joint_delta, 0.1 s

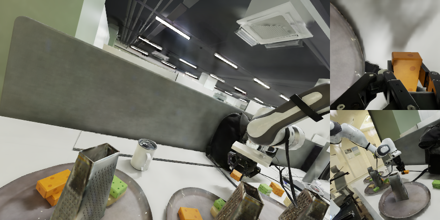R joints 7 40 -17 -106 9 149 49, 647 -140 85, 7 -14 -99, 90 44 0, 41. Camera 312 513 346, 88 -45 -16, -37 -86 36

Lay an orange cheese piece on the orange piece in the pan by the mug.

R559469475458494495589459
